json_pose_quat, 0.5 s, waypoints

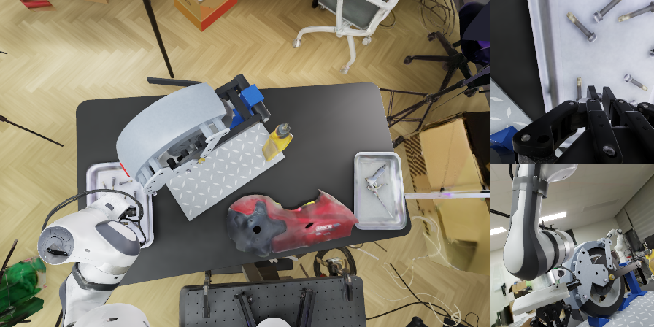R 487 435 76, 18 -2 -98, 7 100 0, 12. Camera 461 135 904, 15 -15 -98, -13 -98 13
{"arm": {"position": [0.487, 0.435, 0.076], "rotation": [0.092, 0.034, 0.995, -0.005], "gripper": 0.012}}

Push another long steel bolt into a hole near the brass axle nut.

{"arm": {"position": [0.432, 0.280, 0.206], "rotation": [0.126, -0.242, 0.962, 0.014], "gripper": 0.000}}
